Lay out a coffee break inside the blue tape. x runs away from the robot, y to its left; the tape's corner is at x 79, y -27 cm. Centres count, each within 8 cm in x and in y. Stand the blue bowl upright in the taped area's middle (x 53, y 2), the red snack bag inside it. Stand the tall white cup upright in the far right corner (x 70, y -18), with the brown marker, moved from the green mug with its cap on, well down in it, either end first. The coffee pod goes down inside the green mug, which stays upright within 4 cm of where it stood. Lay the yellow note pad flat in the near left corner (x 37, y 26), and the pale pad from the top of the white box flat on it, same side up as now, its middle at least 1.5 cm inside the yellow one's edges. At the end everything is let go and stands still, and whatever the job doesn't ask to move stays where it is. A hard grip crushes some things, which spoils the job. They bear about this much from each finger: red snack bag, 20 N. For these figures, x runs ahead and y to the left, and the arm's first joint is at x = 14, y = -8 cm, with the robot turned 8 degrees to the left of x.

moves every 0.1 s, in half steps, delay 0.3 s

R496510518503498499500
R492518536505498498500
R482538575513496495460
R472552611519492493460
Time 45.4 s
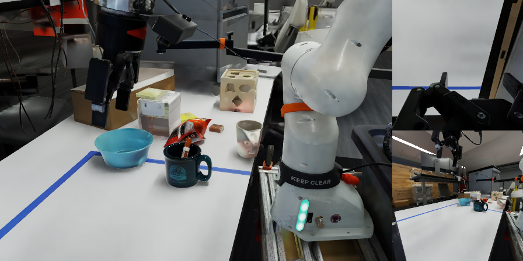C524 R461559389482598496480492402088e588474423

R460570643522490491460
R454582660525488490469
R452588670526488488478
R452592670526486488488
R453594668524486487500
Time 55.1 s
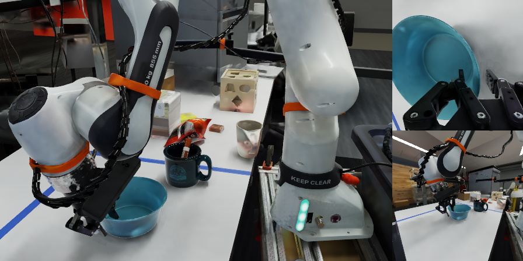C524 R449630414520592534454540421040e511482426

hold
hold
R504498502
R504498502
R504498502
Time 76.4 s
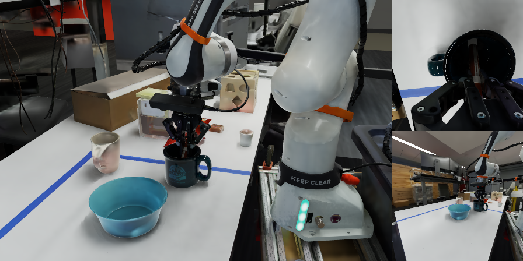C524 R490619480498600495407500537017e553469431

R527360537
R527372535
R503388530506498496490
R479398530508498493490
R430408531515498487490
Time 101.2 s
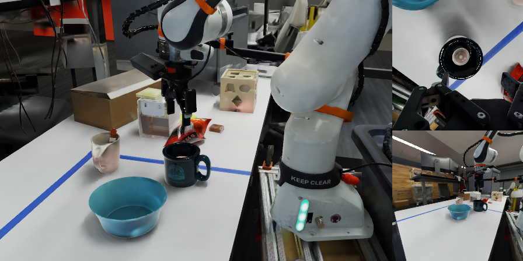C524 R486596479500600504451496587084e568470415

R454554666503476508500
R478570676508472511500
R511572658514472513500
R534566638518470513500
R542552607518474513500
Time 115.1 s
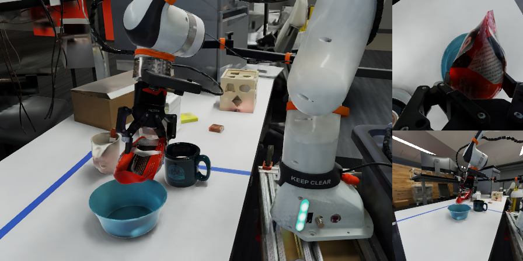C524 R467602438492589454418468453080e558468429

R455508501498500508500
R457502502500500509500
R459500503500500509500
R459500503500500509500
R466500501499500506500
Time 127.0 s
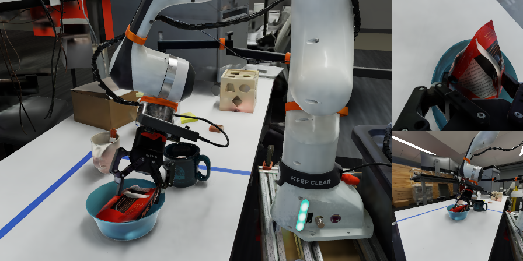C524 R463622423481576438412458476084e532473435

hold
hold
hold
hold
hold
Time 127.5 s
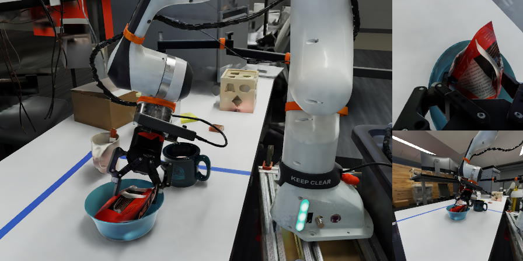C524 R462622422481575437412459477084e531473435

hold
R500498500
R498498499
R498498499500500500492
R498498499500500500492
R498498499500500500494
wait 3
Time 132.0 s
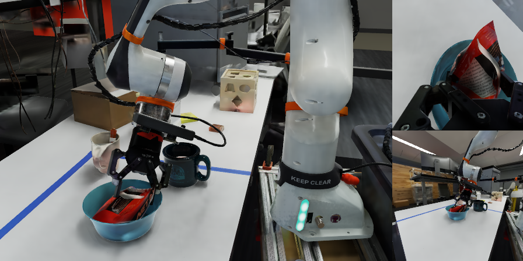C524 R461622422482575437412459477075e531473436

R502460496
R507474495
R512488493
R500500500
R500500500
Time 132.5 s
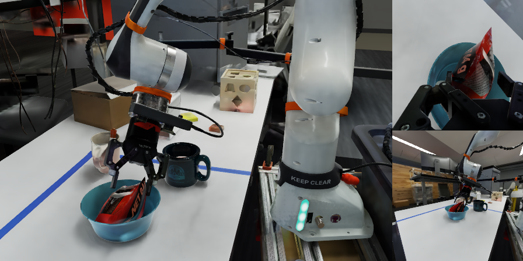C524 R460616423482575437412459477075e536471435

hold
hold
hold
hold
R502484510
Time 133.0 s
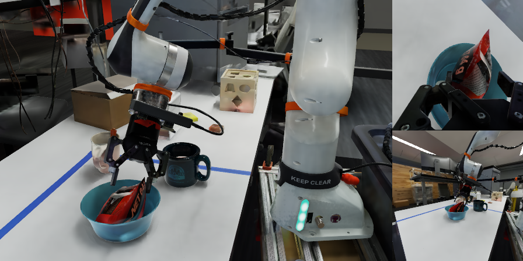C524 R460614423482575437412459477075e538471434

R506470525
R512448544
R515430556
R530424567504508495513
R542424574508514488513
R563418590514520480511
R580412602517526475500
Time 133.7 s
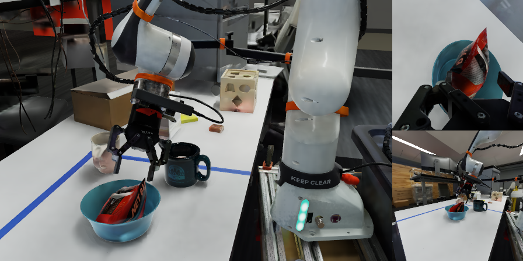C524 R461610428483575436411460476075e542470435

R593406616520530472500
R599400623523534471500
R600400625525536472500
R596398628524536474500
R591400630523536475500
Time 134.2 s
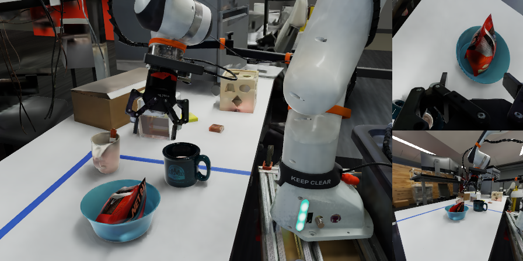C524 R474594451489584446404478485088e561468430

R587402633523534475500
R582406635522534477500
R579406635522534477500
R576408638520532481500
R574408642518530482500
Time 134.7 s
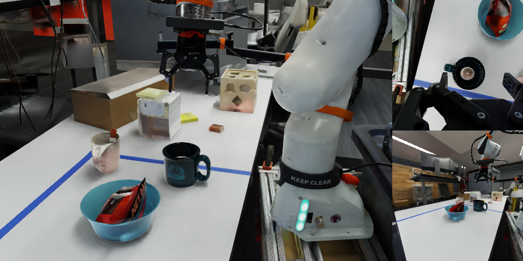C524 R494576478494593463400496507088e574470419

R571410645517528484500
R566412649516528485500
R562416654513526486500
R557420658512524488500
R554426665511524492500
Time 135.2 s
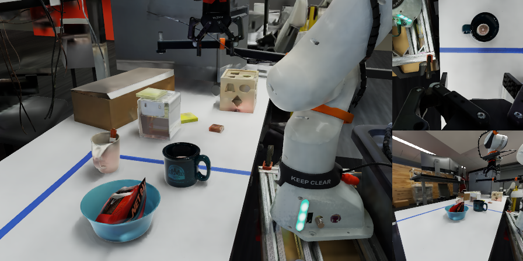C524 R511559502499597477404505527088e574471417

R549430672508524493500
R543440680506524496500
R536450690505524498500
R519476691501522503500
R502500690497522510500
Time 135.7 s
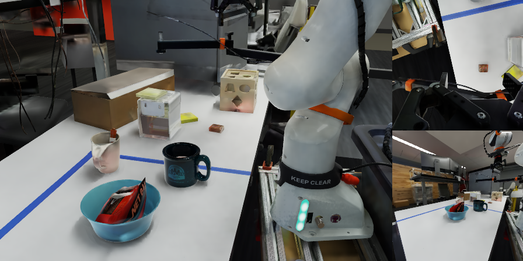C524 R529542533501599489413506549088e566469427

R480538677493520514500
R465568665491520518500
R443608648490520522500
R427636634490520526500
R413658618489522528500
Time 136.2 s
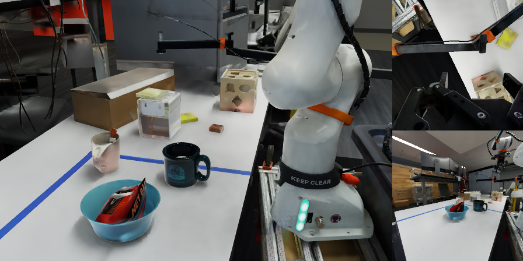C524 R537538563496600492426502567088e554471449

R407670606491524529500
R401676590491524529500
R398678580491524529500
R395680567489524528500
R394680560490524526500
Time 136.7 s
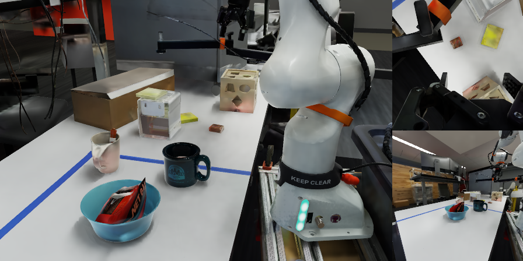C524 R528564581480597485439499579088e544483472

R395676552490524526500
R396672546491522524500
R403656540491520523500
R410640535493518519500
R425608531498512514500
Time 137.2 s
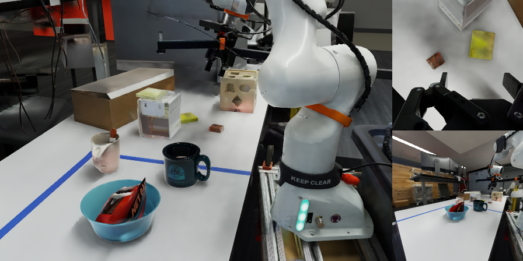C524 R514594587465591480451500587088e539496486

R436580527499510511500
R452544526502506510500
R462520524505504509500
R471508524505504509500
R474504521505504507500
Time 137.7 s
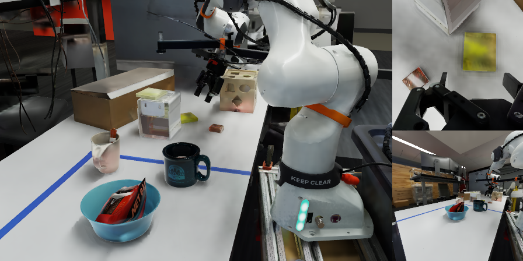C524 R502620589456587477459504591088e536510496

R473506518505504507500
R473508516505504507500
R476510513504502506500
R487510509
R495506506
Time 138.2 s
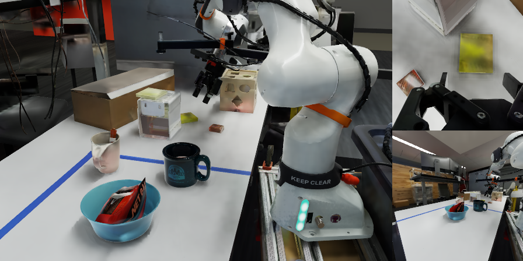C524 R500621591455586478460502591088e536511497

R500502504
hold
hold
hold
hold
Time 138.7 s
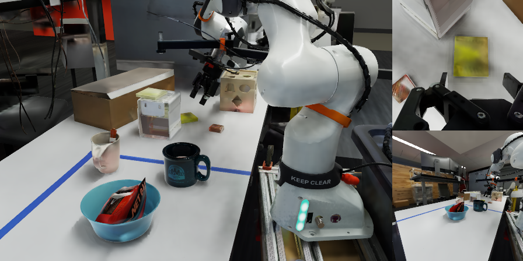C524 R498622592453586479461501592088e535513497

hold
hold
hold
hold
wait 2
R492518494500504500500
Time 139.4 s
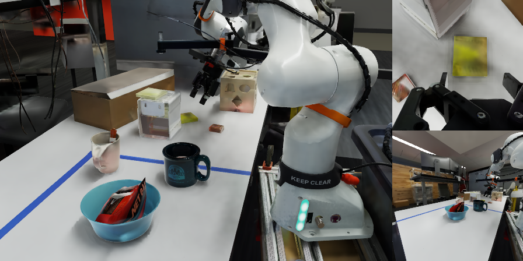C524 R498622592453586479460500592088e535513498

R484538492498506499500
R477554489498506499500
R471564486
R473560487
R477550489
R484536492
R487528496
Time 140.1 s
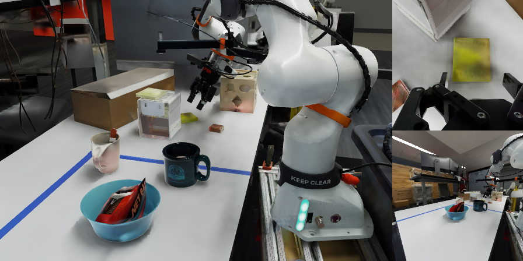C524 R495628591451585479461501592088e534515498

R490522497
R491520496
R491522496
R491522496
R491522496
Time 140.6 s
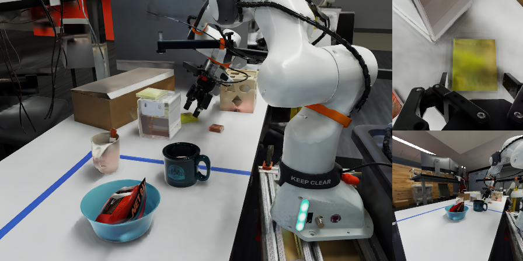C524 R492634589452585479462501592088e533518499

R491522496
R493518497
R496512498
R498508499
R499506502
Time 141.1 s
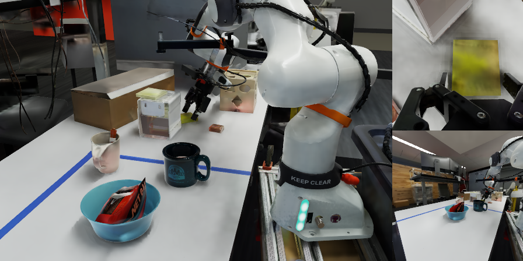C524 R490637589452585479462501593088e532519499

R499506502
R499506502
R498506499503502499474
R499504497501502498474
R502504496501500498477
R502502496501500498486
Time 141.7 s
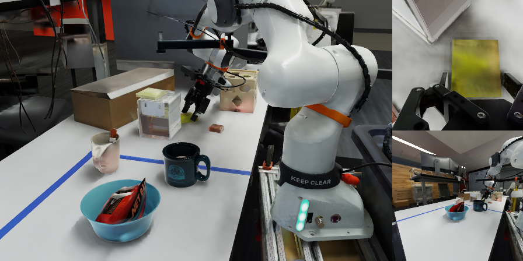C524 R490638589452585480462501593087e532520499

R504502497501500498486
R504502497501500498486
R502502496
R502502496
R502500496
R502500496
R502500496
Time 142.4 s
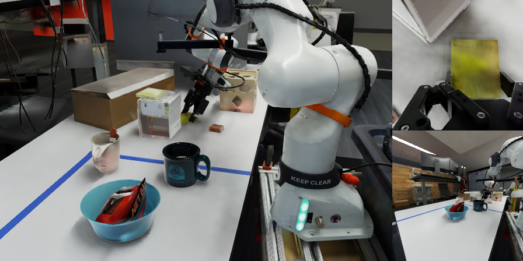C524 R489638589452586481463500593076e531520499

R502502496
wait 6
R501482498
R501464498
R501446498
R500428500
R499418502
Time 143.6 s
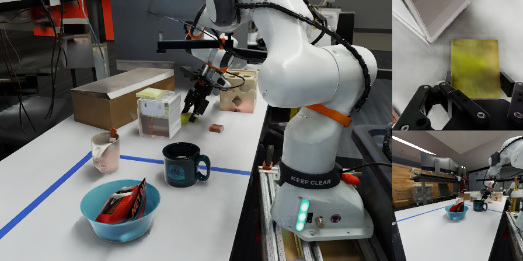C524 R489638589452586481463500593076e531519499

R500416500
R503418499
R505422498
R507424499
R507422499
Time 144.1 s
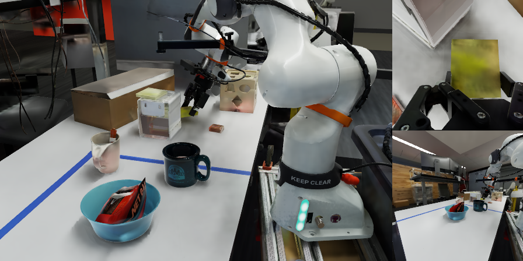C524 R489630589452586482463498593076e531514497

R507420499
R509418500495500497490
R511414501
R513412502
R515408505495500496490
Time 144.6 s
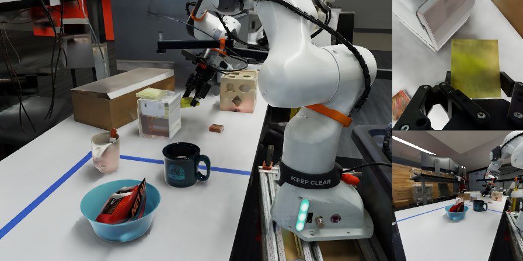C524 R491621589452586482461497592076e533509494

R519404507
R524394509497500496490
R528386511497498496490
R541364515500496496490
R551344518500494496490
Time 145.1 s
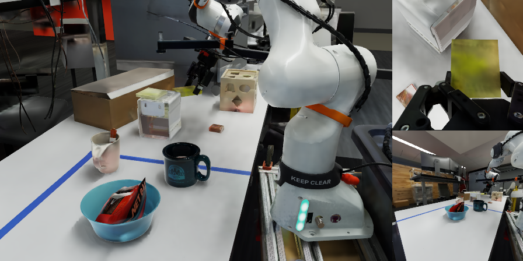C524 R493609590453586482459497591076e535504492

R566326520503490495490
R575314520503488493490
R581312516506482492490
R585314512509478491490
R588318502511470490490
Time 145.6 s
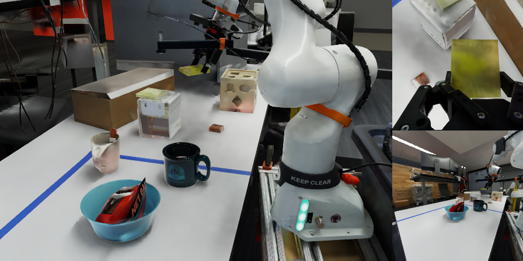C524 R501587591455587481454495589076e539498488

R590322492515466487490
R586332473518458486490
R581338457519452484490
R565356429519444483490
R550370409520440481490
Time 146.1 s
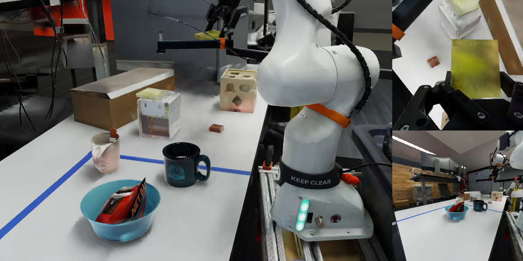C524 R516556591461590481440490579076e545492484

R530394377520436481490
R512412346518432480490
R495438320516430481490
R484456306515428483490
R478480305516432485490
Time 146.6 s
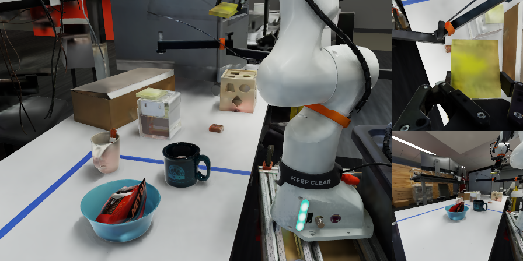C524 R525533578476595482414488550076e548483472

R477496307515434487490
R477512312513438486490
R476520318513442486490
R475528324513446486490
R474530332513448486490
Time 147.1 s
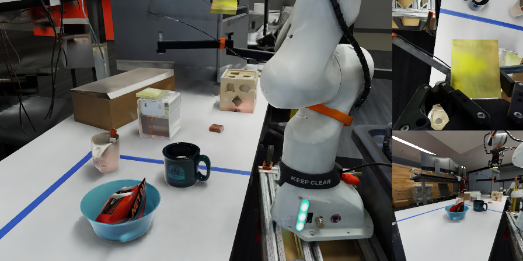C524 R519528544494598480400496506076e554470444

R475536339512450488490
R477538345511452487490
R477542354511456487490
R476544360510458489490
R478538383511464492490
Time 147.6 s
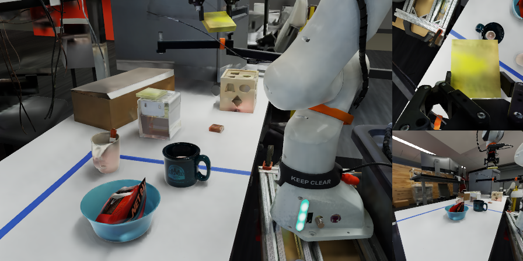C524 R511536509509598480405502469076e566469421

R481530405510470494490
R484518432511480496490
R486510451510486498490
R486496478508494502490
R488486497507498503490
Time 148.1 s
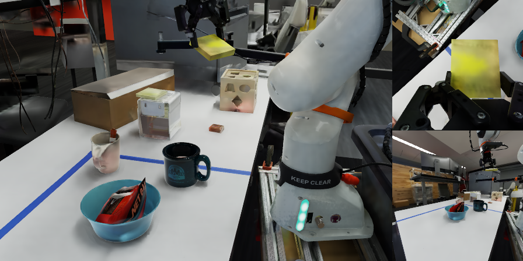C524 R506547483520596482416508446076e575472410

R489478510507502503490
R489474515507504503490
R488474516507504503490
R488474516507504503490
R489476515505504503490
